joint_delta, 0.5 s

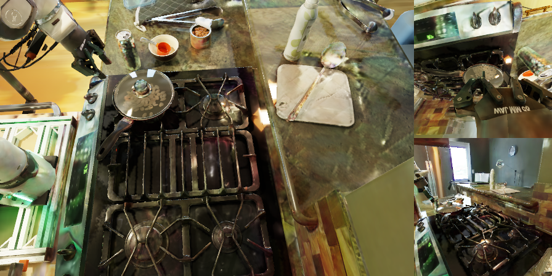R joints 40 -34 13 -162 -19 138 73, 274 269 167, 37 -6 -93, 15 99 0, 56. Camera 559 -309 798, 3 46 -89, 100 -5 0

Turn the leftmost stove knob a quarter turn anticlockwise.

R653511473441653508419501
